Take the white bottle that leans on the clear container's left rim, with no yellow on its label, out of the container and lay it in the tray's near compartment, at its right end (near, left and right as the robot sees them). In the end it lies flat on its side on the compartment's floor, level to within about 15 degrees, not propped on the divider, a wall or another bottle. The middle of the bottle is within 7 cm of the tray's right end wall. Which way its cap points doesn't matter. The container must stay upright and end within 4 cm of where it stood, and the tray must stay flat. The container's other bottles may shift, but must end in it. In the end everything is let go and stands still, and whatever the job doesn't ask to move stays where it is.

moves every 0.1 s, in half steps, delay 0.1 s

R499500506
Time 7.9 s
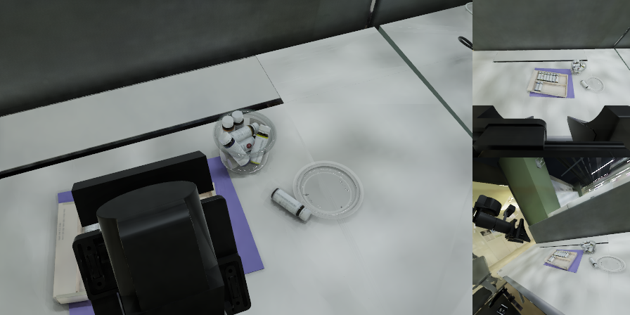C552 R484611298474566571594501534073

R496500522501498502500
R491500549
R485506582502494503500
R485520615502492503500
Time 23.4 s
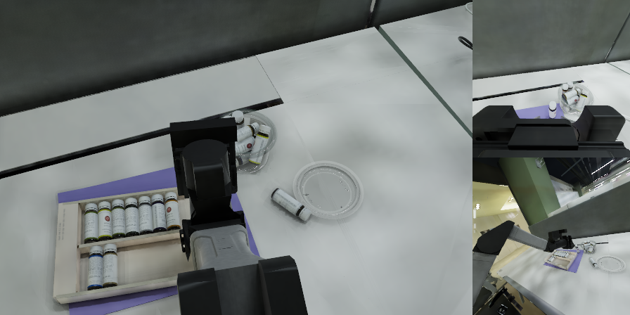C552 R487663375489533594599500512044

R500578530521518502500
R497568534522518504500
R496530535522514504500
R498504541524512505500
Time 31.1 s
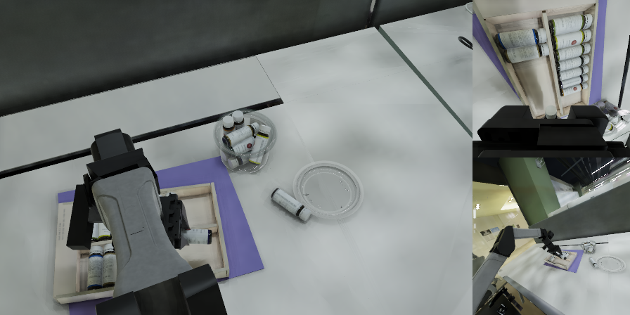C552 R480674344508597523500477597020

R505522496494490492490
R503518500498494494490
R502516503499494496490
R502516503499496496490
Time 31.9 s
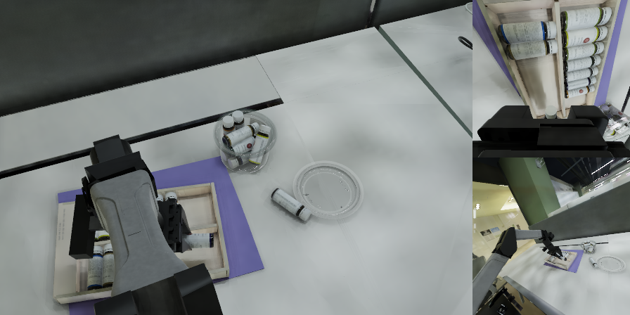C552 R481677343512597520495480598020

R498498504
R498494504
R498494504
R498496501
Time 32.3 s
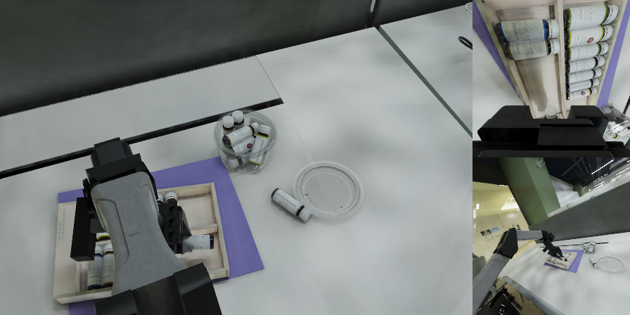C552 R481678343512597520495481598020

R498496501
R498496501
R500496503
R500496503
R500496503
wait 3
R499514498
R497526500
R497530500502498499490
R497538500
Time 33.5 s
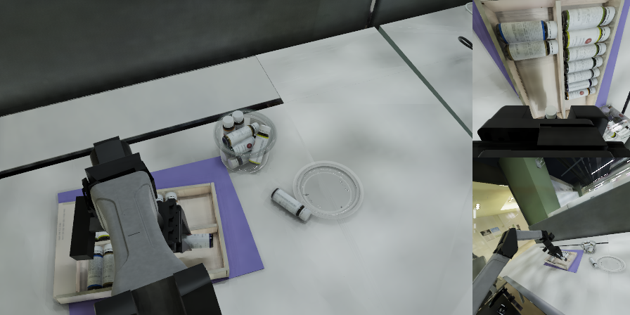C552 R481678343512597521495480598020

R498546497
R501548494
R501548494
R503544493
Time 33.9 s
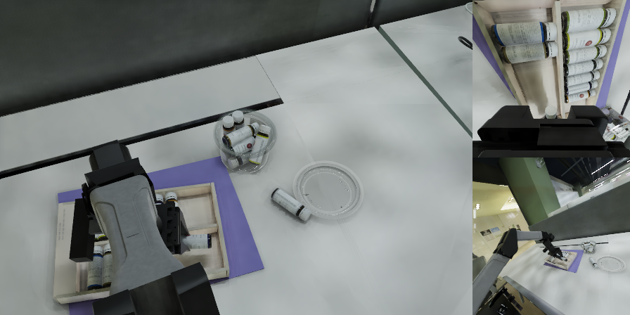C552 R480680344511597522494478597020

R503546493
R501546492
R501546492
R503542490
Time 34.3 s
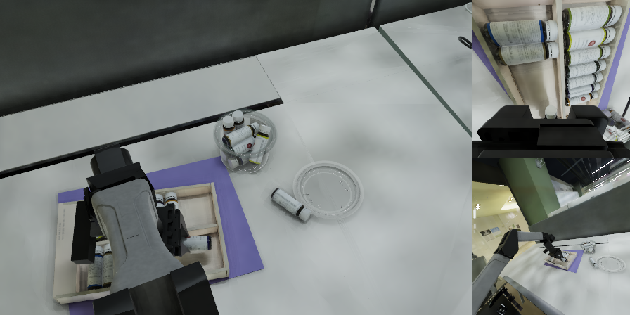C552 R480682344511597523494478597020

R503538490
R503534490
R505532489
R505532489
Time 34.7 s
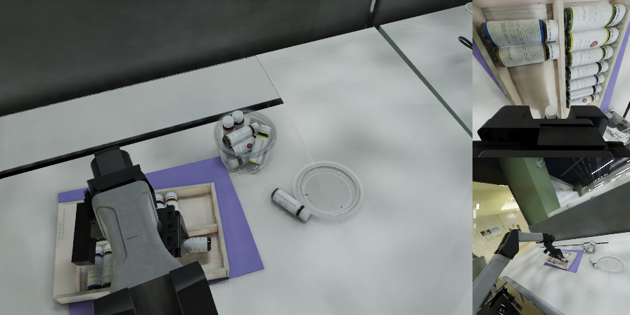C552 R479683344511597523494478597020

R505532489
R503526490
R501516494
R500506500
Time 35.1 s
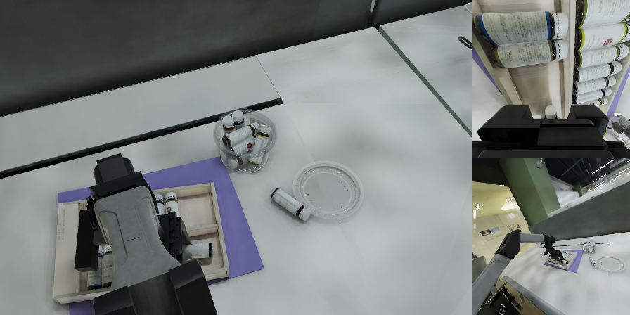C552 R480687343512597521494480598020

hold
R500496503
hold
hold
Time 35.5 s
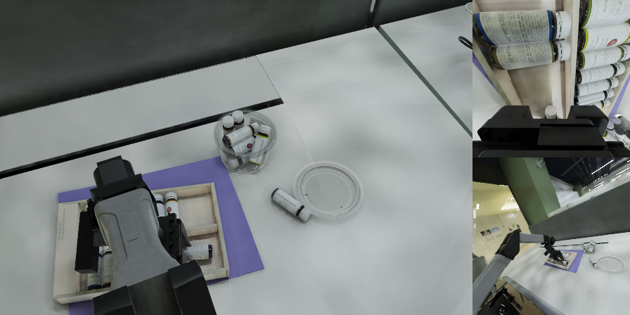C552 R480687343512597521494479598020

hold
R500498500500500500517
R500498500500500500517
R500498500500500500516
hold
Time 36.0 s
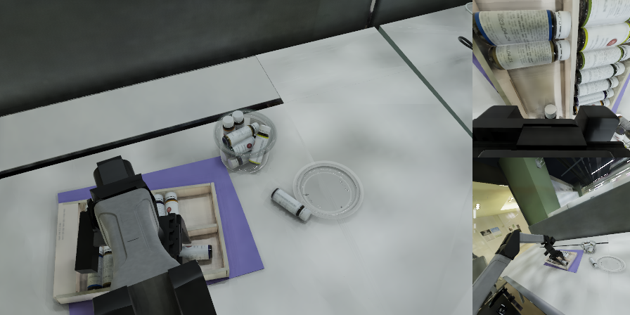C552 R480687343512597521494479598038

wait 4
R500482497
R500466497
R501442494
R503418490
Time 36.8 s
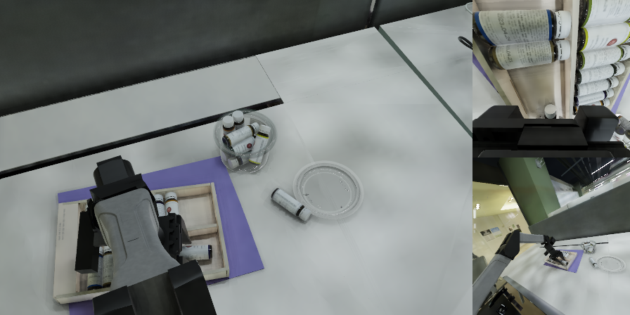C552 R480687343512597521494480598036

R503390488500500500505
R502364489504500502505
R501350484507500503513
R502346479508500504510
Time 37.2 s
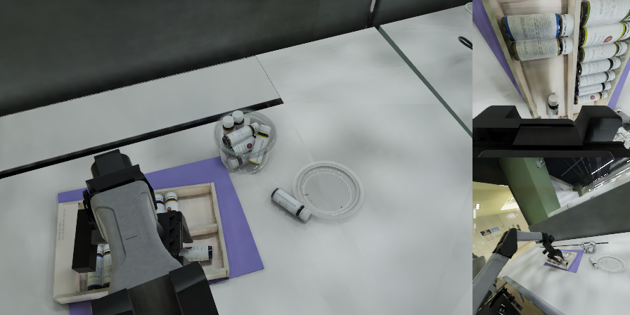C552 R481679340514597518493483598042

R502380482505500504505
R503422483
R505462484
R505478486
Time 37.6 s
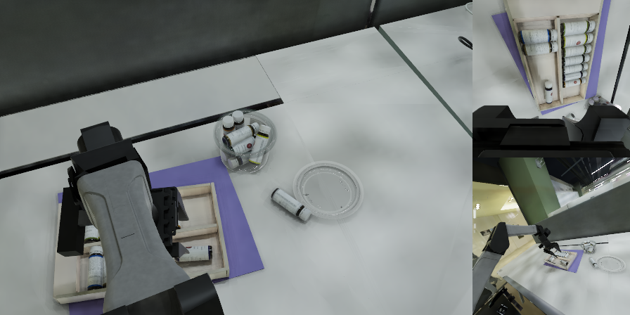C552 R481665339512597522493478597050

R503478490
R503478493
R500478497
R498476501
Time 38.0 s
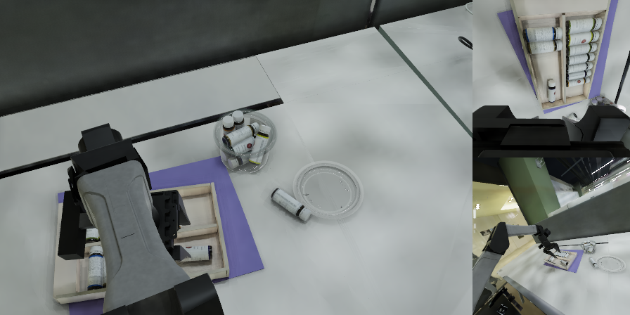C552 R482665337513597519493481598050

R496478505
R496478508507500503500
R497482507505500504500
R496488505
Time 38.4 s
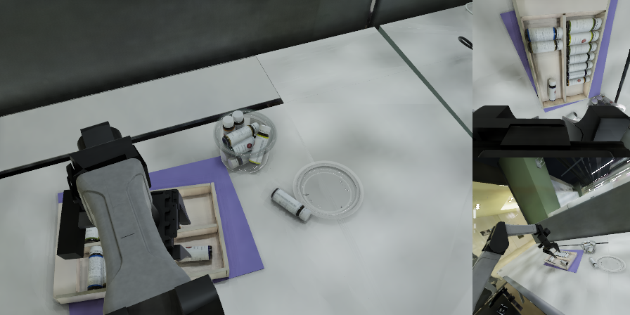C552 R482663337513597520493481598050

R498496504
R498504501
R498506501
R498506501
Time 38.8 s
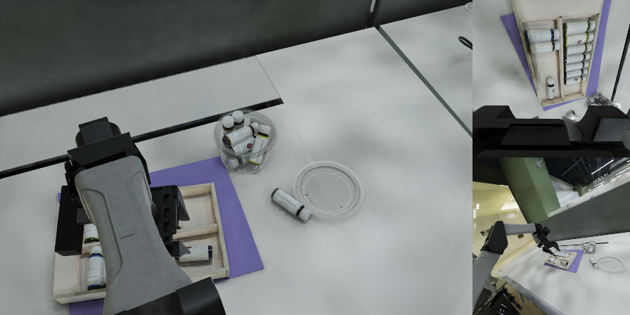C552 R481661338512597521493480598050

R498506501
R498506501
R498504501
R498504501
R498504501
R498504501
R501504502
R501504502
R501504502
R501504502
R501504502
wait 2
R502504499
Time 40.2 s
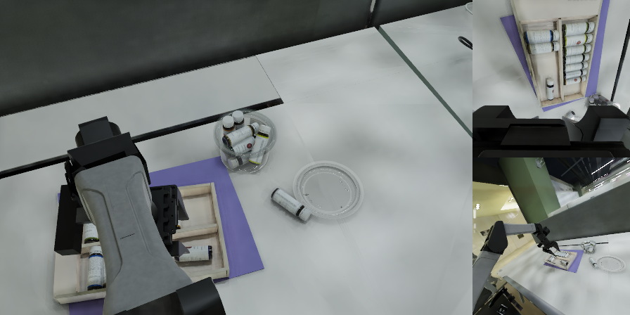C552 R481661338512597521493479598050

R502504499
R500504497
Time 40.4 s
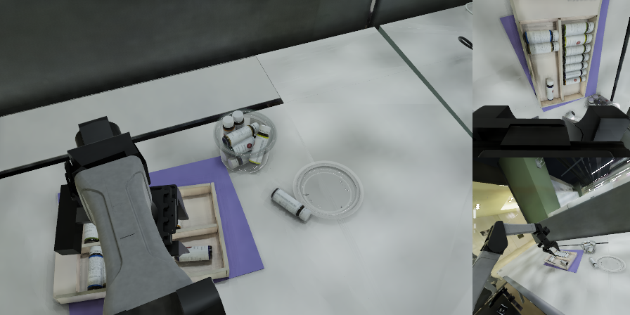C552 R481661338512597521493479598050

done
